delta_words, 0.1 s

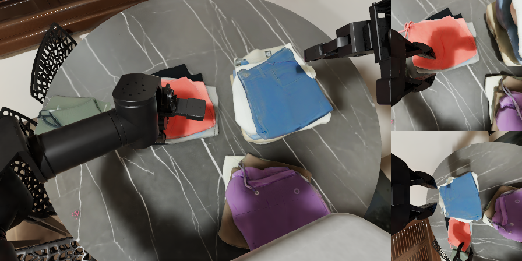R 293 492 421, -17 88 44, -97 -8 -21, 45. L -99 741 339, 3 99 10, -11 10 -99, 46. Camera 844, 0 91 42, 100 0 0

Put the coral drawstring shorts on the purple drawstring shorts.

R right 0 tipaway 0 open 1 L right 5 down 3 away 2 tipleft 1 close 1
